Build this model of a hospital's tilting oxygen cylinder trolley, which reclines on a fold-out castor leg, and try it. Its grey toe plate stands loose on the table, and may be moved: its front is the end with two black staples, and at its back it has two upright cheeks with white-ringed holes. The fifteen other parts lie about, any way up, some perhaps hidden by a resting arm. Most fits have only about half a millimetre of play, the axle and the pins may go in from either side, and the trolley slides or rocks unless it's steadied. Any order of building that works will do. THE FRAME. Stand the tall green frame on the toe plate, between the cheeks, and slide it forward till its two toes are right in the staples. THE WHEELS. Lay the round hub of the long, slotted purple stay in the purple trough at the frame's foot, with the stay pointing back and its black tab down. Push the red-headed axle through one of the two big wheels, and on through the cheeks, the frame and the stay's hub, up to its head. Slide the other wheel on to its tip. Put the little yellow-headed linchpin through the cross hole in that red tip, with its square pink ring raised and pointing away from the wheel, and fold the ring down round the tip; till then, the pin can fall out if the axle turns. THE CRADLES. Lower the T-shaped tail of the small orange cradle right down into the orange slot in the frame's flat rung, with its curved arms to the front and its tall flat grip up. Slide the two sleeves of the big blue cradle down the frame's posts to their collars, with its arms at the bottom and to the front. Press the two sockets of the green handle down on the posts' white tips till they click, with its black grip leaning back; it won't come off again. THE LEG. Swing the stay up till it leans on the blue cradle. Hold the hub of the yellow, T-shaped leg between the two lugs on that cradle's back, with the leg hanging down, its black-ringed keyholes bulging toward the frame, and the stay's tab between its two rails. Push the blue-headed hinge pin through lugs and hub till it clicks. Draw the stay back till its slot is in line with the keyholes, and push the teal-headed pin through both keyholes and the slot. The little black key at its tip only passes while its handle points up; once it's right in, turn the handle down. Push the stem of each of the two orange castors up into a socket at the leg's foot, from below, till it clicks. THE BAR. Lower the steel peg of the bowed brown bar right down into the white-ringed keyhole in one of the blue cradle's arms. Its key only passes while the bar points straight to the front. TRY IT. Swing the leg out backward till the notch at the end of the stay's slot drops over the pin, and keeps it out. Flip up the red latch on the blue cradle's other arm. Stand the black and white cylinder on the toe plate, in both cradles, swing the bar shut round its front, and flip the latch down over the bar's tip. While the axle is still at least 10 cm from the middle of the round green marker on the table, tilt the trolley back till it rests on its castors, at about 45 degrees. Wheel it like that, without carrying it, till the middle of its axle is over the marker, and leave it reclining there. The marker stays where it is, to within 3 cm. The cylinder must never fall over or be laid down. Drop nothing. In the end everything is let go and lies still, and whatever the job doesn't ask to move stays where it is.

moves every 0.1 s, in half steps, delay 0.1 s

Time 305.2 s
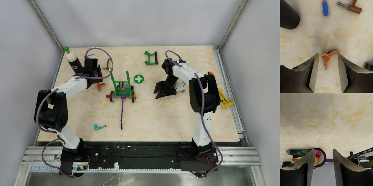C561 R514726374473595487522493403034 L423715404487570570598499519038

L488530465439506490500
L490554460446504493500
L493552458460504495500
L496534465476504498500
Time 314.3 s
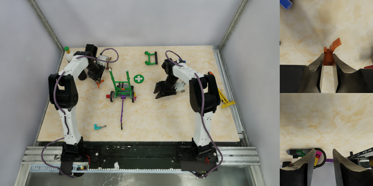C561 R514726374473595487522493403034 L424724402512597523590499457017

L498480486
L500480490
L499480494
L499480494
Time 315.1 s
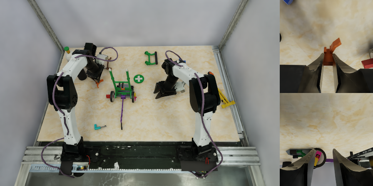C561 R514726374473595487522493403034 L424721401512597522590499457017

L500506500
L500506500
L500506500
L500508500
L500506500
L500506500
L500506500
L500506500
L500506500
R494498511514496502500 L515502509501488496490
R486498524526492504500 L528498517502476490490
R478494537539486509500 L542496525503462484490
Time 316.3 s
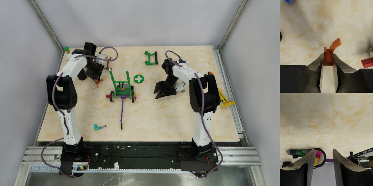C561 R514727374473595488522494403034 L424720401512597523591498459017

R470482548549482510500 L552498531501452480490
R466468557559480512500 L559506532500446478490
R463460565565480513500 L565510533500444478490
R462460567565478513500 L565510535502442478490
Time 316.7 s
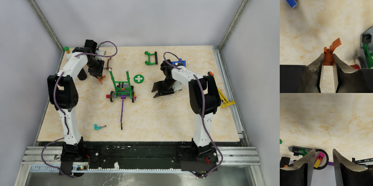C561 R510728378470595502528511405034 L429718404514595527597492478017

R462460569565478513500 L562506539504442478490
R462460571567478513500 L562504543506442477490
R462458569567478513500 L559502546506440477490
R462452569569478514500 L559504546506440477490
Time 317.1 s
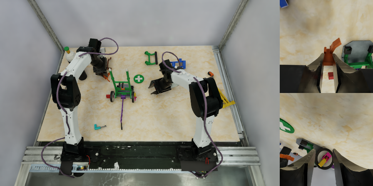C561 R506727385465591521536534413034 L437717408516594531598482503017

R459446574571478514500 L559504548506440479490
R459442574573478514500 L559504548506440479490
R457438574574478516500 L557502550505440481490
R456436572574478516500 L555502550505438481490
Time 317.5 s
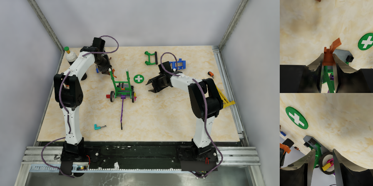C561 R501726392457581540542557430034 L446716413518591537590470531017

R456434572574478516500 L552502551507438481490
R453432573574478516500 L553504549507438481490
R454436571574478516500 L553504549507438481490
R456446568573478514500 L548502551507440481490
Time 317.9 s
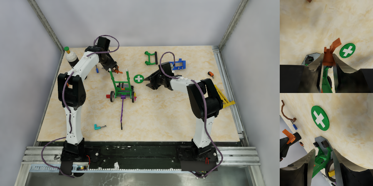C561 R497720401450564558543577452034 L454715418516589542576462553017

R458458560569476514500 L544502550507442483490
R458458556569476514500 L530504541508456489490
R457452554571476514500 L515506531507470495490
R457446554573476514500 L507508521506482499490
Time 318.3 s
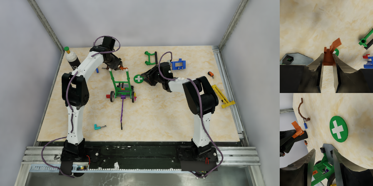C561 R493720407443549566543586473034 L459714421514588545562456565017

R457442554573476514500 L501510518506488501490
R451438551571476514500 L501510516506492503490
R449432550567478513500 L501510516506494503490
R450424544563480513500 L502512512504496503490
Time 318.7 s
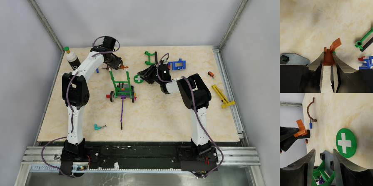C561 R488721414435530570541591498034 L459714423512587548558455568017

R458428532553484511500 L503512507
R462436522545486510500 L502508502
R467448517537488508500
R469454517533490508500
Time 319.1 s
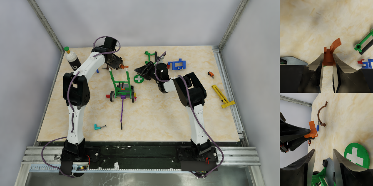C561 R484718417431519570538592512034 L460715424511587549557454568017

R469460515529490507500
R469460515529492507500
R469460513529492507500
R476460510527492507500
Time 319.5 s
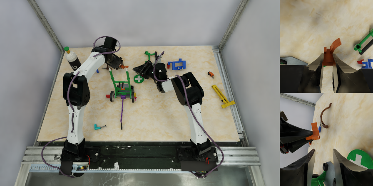C561 R480717419430514569537591518034 L460715424511587549557454568017

R483462507523494506500
R487460506521494506500
R489460506521494506500
R489460506521494506500
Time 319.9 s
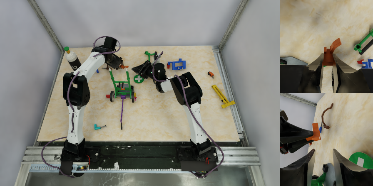C561 R480718419429513569536591520034 L460715424511587549557454568017

R489462506521494506500
R491466505517496505500
R493474503514498502500
R498484502508498501500
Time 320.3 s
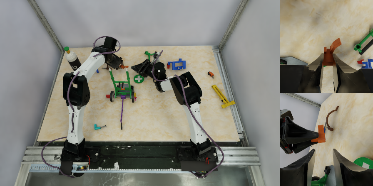C561 R479714420428507569534590526034 L460715424511587549557454568017

R498492500
hold
hold
R500504500
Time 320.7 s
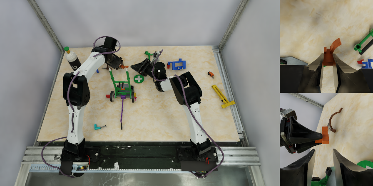C561 R478712420427504568533589530034 L460715424511587549557454568017

hold
R500504500
R500504500
hold
R500504500
R502504500
R502504500
R502504500
hold
R487508508498496500500
R475512514500494502500
R471512515500492502500
R470516509498492502500
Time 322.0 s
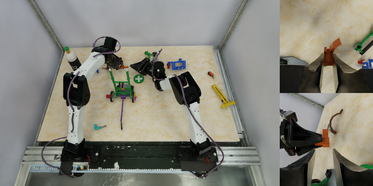C561 R476712423426503567532589532034 L460716424511587548557455568017

R475516504496494501500
R477510506
R479508505
R481508505
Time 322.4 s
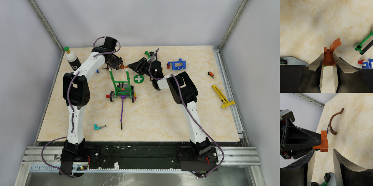C561 R472714424425503566532589532034 L460716424511587548557455568017

R483508505
R483508507
R489508506
R495506503
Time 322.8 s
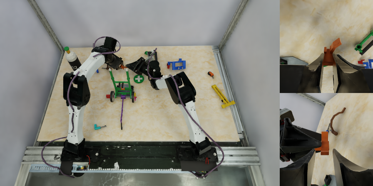C561 R469715425424503564531589533034 L460716424511587548557455568017

R500506502
R502504502
R502504502
R502504502
R502504502
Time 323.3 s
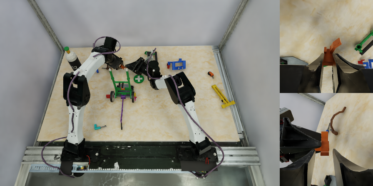C561 R469715424423503564531589532034 L460716424511587548557455568017

R502504502
R502504502
hold
hold
